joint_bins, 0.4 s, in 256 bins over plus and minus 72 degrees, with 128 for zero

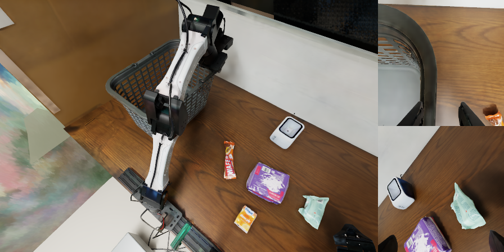R joints 2 30 29 -30 1 47, 244 -243 210, 86 1 -51, -35 -71 -61, 75. L joints 16 123 143 -80 11 13, 484 353 301, 53 -3 -85, -2 -100 3, 31. Camera -30 69 755, 44 36 -83, 63 -78 0

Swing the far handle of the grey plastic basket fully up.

128 128 128 128 128 128 196 128 127 127 129 128 128 83
